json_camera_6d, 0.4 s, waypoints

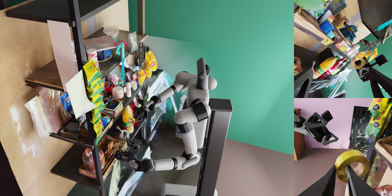R -81 144 1816, -45 53 -71, -89 -33 32, 17. L -137 275 1654, -43 -63 64, 57 -74 -35, 80. Base. Camera 1197, 0 -83 -56
{"right": {"position": [-0.081, 0.144, 1.816], "rotation": [0.067, -0.777, -0.625, -0.889, -0.331, 0.315], "gripper": 0.017}, "left": {"position": [-0.137, 0.275, 1.654], "rotation": [-0.695, -0.217, -0.686, 0.573, -0.743, -0.346], "gripper": 0.080}, "base": [0.000, 0.000, 0.000]}

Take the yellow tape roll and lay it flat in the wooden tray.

{"right": {"position": [-0.112, 0.226, 1.755], "rotation": [0.215, -0.925, -0.314, -0.745, -0.363, 0.560], "gripper": 0.013}, "left": {"position": [-0.137, 0.275, 1.654], "rotation": [-0.695, -0.217, -0.686, 0.573, -0.743, -0.346], "gripper": 0.080}, "base": [0.000, 0.000, 0.000]}
